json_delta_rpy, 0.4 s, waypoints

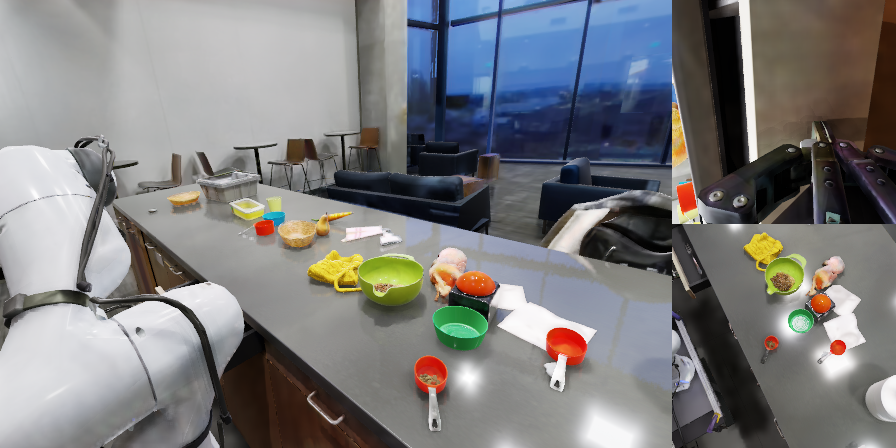R 175 503 -90, 90 0 -44, -44 3 -90, 0. Camera -22 -364 526, 64 69 -33, 72 -70 -7

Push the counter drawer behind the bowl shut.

{"arm": {"position": {"x": 103.6, "y": -12.5, "z": -7.2}, "rotation": {"roll": -2.0, "pitch": -4.1, "yaw": -0.9}}}
